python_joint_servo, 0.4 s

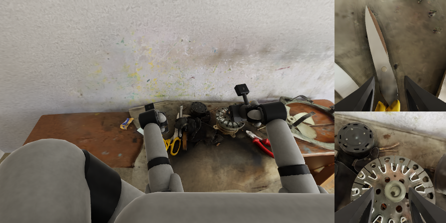R joints 6 17 2 -121 2 63 -19, 577 -216 124, 68 17 -71, 24 -97 0, 44. L joints 14 -24 4 -105 -13 67 2, 550 120 25, 49 -5 -87, 23 -95 19, 36. Torso joints 397. Base. Camera 63 61 654, 70 2 -72, 1 -100 -1
right.servo_j([0.113, 0.296, 0.029, -2.104, 0.030, 1.101, -0.325])
right.gripper.move(0.044)
left.servo_j([0.239, -0.428, 0.077, -1.825, -0.234, 1.169, 0.035])
left.gripper.move(0.036)
torso.move(0.397)
base.move(0.000, 0.000, 0.000)

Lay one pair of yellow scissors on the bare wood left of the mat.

right.servo_j([0.221, 0.439, 0.174, -2.390, 0.121, 1.229, -0.441])
right.gripper.move(0.090)
left.servo_j([0.237, -0.424, 0.088, -1.800, -0.235, 1.142, 0.028])
left.gripper.move(0.000)
base.move(0.000, 0.000, 0.001)
